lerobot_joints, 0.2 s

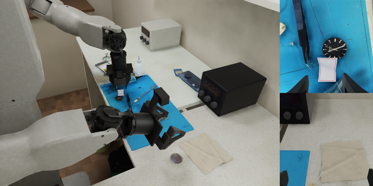R joints 31 -5 -2 125 -5 -27 0, 439 -247 130, 92 0 -38, 0 -100 0, 89. L joints 32 43 -66 -112 -42 44 85, 400 90 49, 1 0 -100, -95 31 -1, 38. Camera 170 -606 583, 33 72 -61, 91 -41 0
{"right_j1.pos": 31.3, "right_j2.pos": -4.5, "right_j3.pos": -2.0, "right_j4.pos": 125.4, "right_j5.pos": -5.1, "right_j6.pos": -26.5, "right_j7.pos": -0.5, "right_grip.pos": 99, "left_j1.pos": 31.8, "left_j2.pos": 42.9, "left_j3.pos": -66.3, "left_j4.pos": -112.2, "left_j5.pos": -41.7, "left_j6.pos": 43.7, "left_j7.pos": 84.9, "left_grip.pos": 43}

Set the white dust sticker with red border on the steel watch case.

{"right_j1.pos": 31.3, "right_j2.pos": -4.4, "right_j3.pos": -1.7, "right_j4.pos": 125.6, "right_j5.pos": -5.0, "right_j6.pos": -26.7, "right_j7.pos": -0.7, "right_grip.pos": 99, "left_j1.pos": 31.0, "left_j2.pos": 42.3, "left_j3.pos": -66.5, "left_j4.pos": -111.0, "left_j5.pos": -41.9, "left_j6.pos": 43.8, "left_j7.pos": 84.0, "left_grip.pos": 39}
